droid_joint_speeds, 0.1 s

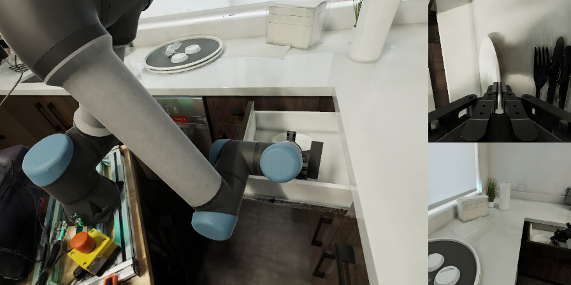R joints -290 -54 117 -158 -40 4, 119 -614 -86, 71 -30 -64, -59 25 -77, 4. Camera -351 -446 420, 73 10 -67, -1 -99 -16

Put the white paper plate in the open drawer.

[0.08, 0.05, -0.04, -0.06, -0.22, 0.10, 0.99]
